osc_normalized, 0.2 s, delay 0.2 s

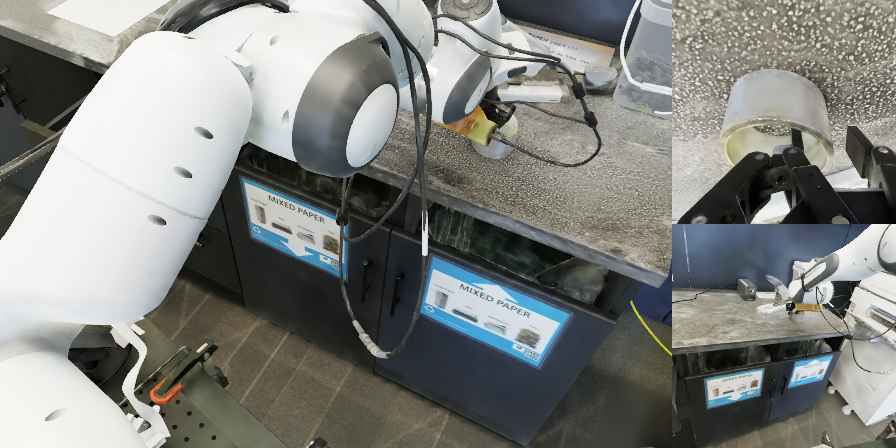R 841 95 43, 46 5 -89, -10 99 0, 39. Camera 50 -275 726, 47 44 -76, 68 -73 0

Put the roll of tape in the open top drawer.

[0.003, -0.002, 0.001, 0.000, 0.000, 0.000, 0.99]
